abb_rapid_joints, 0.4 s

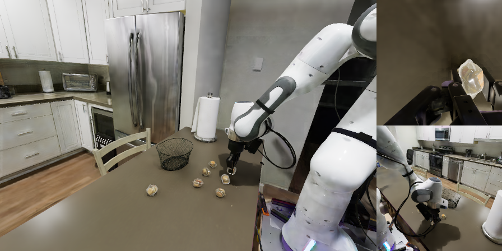R joints -21 -14 -8 -165 -3 151 -16, 306 -163 20, -1 1 -100, 16 99 1, 27. Camera 224 558 483, 40 -85 -33, -89 -45 7
MoveAbsJ [-20.8,-13.8,-8.5,-165.2,-3.4,151.2,-15.9], vmax, fine, tool0;
g_MoveTo 27.0;

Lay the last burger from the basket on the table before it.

MoveAbsJ [-20.7,-13.8,-8.5,-164.9,-3.2,151.0,-16.0], vmax, fine, tool0;
g_MoveTo 30.1;
